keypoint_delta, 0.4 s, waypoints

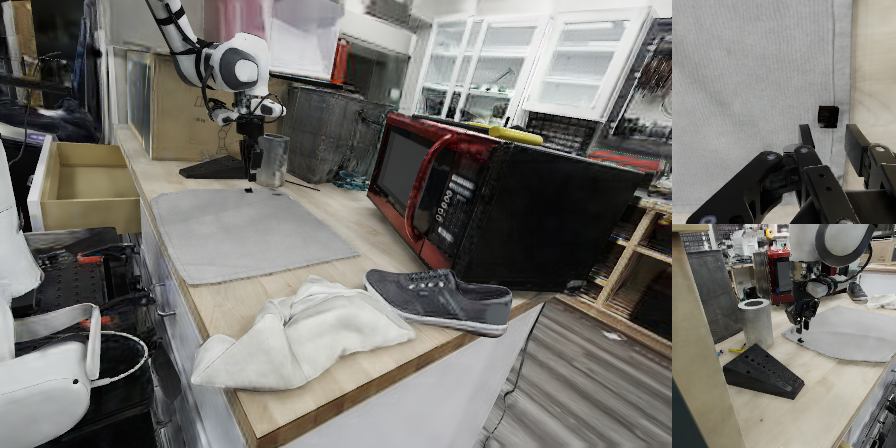R -200 254 899, 6 100 3, -52 1 86, 29. Camera 310, 7 37 93, 98 -18 0

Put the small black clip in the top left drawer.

R503538510485500487483499496
